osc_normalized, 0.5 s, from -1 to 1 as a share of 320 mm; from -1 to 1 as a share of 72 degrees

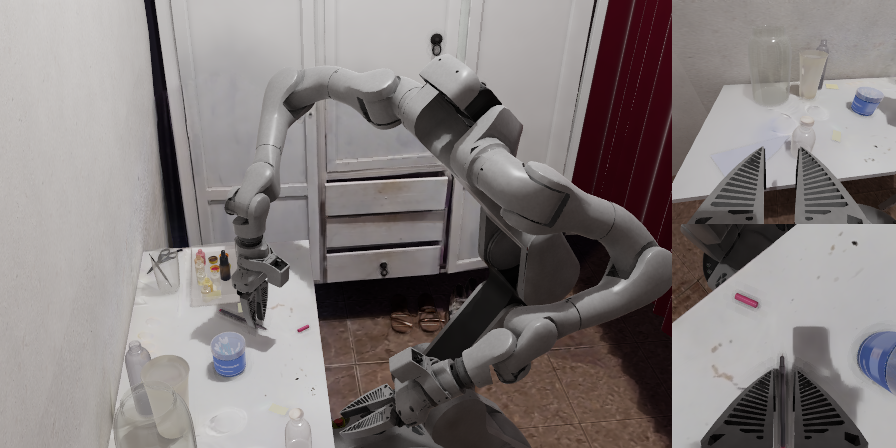R 370 -249 30, 1 0 -100, 81 58 1, 25. L 339 230 138, 76 -35 -55, -42 -91 0, 41. Base. Camera 771 1147 1299, -33 -76 -56, -91 40 0

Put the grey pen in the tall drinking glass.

[-0.028, 0.002, -0.041, 0.001, 0.013, 0.004, 0.56, 0.000, 0.000, 0.000, 0.000, 0.000, 0.000, 0.29, 0.000, 0.000, 0.000]
